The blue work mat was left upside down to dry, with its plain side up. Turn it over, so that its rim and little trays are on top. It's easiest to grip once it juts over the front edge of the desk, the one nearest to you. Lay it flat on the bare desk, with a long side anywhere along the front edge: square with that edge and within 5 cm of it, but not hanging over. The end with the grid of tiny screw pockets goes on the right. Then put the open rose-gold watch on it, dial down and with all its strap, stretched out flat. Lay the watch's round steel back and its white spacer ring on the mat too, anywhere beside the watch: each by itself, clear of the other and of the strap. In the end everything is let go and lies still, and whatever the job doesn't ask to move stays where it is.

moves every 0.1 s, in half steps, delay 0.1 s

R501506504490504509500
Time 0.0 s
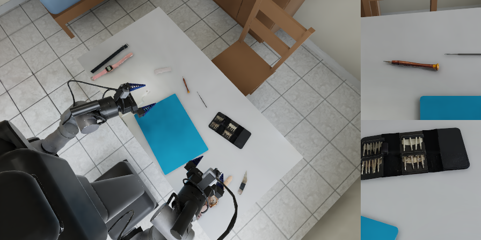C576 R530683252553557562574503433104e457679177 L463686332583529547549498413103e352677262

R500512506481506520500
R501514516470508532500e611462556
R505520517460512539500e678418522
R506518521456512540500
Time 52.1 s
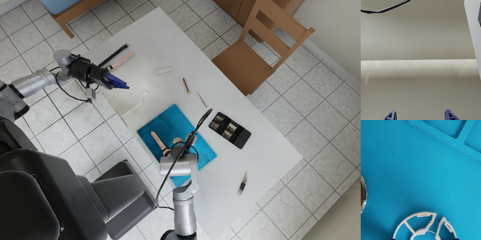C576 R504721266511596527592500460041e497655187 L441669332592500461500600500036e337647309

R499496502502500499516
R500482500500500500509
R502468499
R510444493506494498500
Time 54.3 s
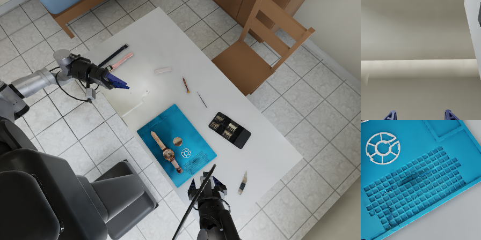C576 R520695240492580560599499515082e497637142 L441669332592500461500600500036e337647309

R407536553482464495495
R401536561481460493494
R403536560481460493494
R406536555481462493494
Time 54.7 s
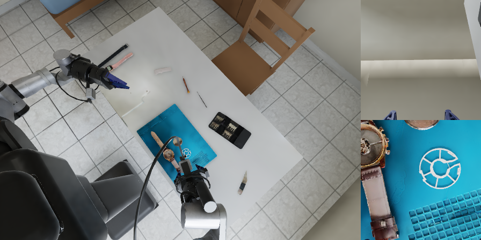C576 R502702250483587546592498539075e502642156 L441669332592500461500600500036e337647309

R414536553483466493494
R438526537488476495494
R459516525491484497500
R484508511495492497500e494512529
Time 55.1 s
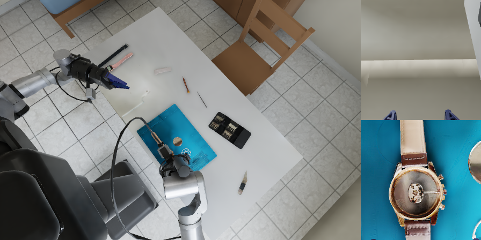C576 R487709259478592532582500557067e503647174 L441669332592500461500600500036e337647309

R495502504e494510508
hold
hold
hold
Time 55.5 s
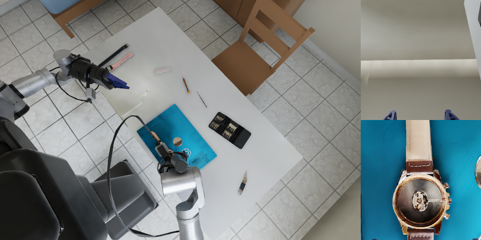C576 R485709260478593530581500559067e502649177 L441669332592500461500600500036e337647309

R494510508498500499500
R491520513495500497500
R483534520490498495500
R482544522487498491500
R484538515492498494500
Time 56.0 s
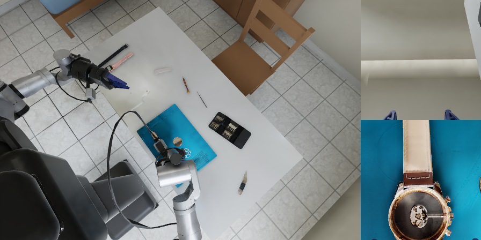C576 R483714263481595526580500559067e501650183 L441669332592500461500600500036e337647309

R493530506
R499520502
R498514501
R498508501500500500460
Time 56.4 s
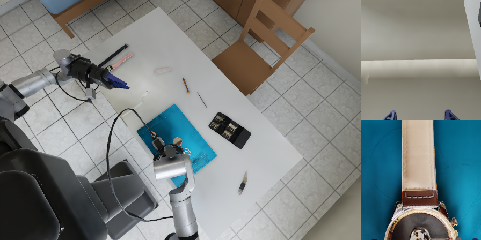C576 R482720265483596524580500560067e499652187 L441669332592500461500600500036e337647309

R498504501500500500460
R498502501500500500460
R498500501500500500460
R498500501500500500460
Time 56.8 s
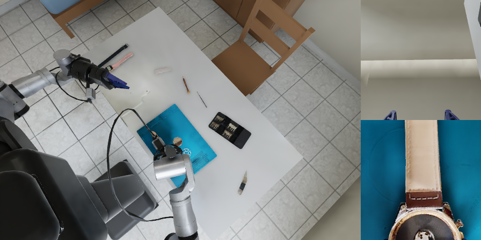C576 R482720265483596524580500560050e499653187 L441669332592500461500600500036e337647309

R498500501500500500460
hold
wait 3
R501478498508502506490
R503454495514502511490
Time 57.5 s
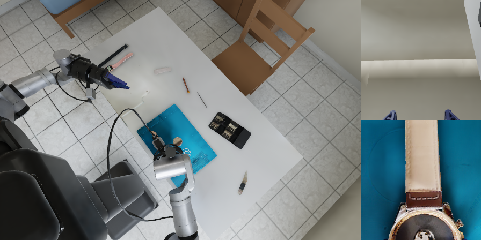C576 R481720265482595525580500560050e499652185 L441669332592500461500600500036e337647309

R516418489525506515490
R515394487534506523490
R529400472534508521490
R535414464530510518490
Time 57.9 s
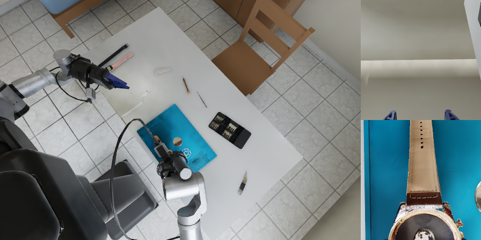C576 R482703262469585542582501558050e501649170 L441669332592500461500600500036e337647309

R552452438522510512490
R567484417514510506490e466486393
R573502403510512505490e457488400
R575502402511514507490
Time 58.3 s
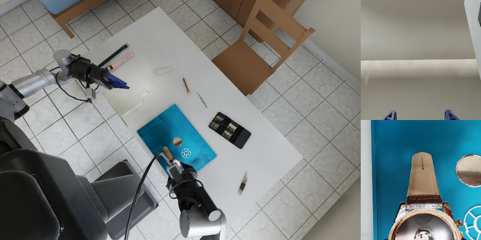C576 R492694249465575557585499553050e497645149 L441669332592500461500600500036e337647309

R574504407508514506490
R570504412508512506490
R538508453508506506490
R511514488508502506490e448600541
